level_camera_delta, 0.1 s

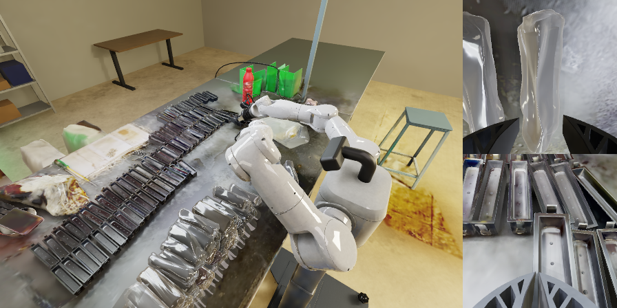R 38 748 1203, -59 63 50, 65 0 76, 3. L 104 743 789, 0 94 34, -100 1 -1, 44. Camera 819, 0 65 76, 100 0 0

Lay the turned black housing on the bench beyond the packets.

R500497501500500501497 L500500500500500500501
